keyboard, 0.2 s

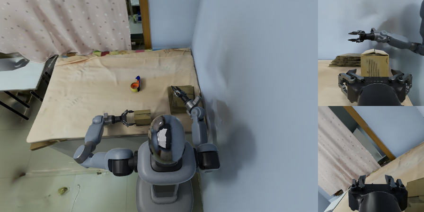R 106 1081 779, -54 7 84, 65 67 37, 58. L -201 1210 574, 99 4 12, 12 1 -99, 103. Camera 1300, -1 87 49, 100 1 0

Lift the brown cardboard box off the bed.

R> x1 L> d10 f1 e1 x6
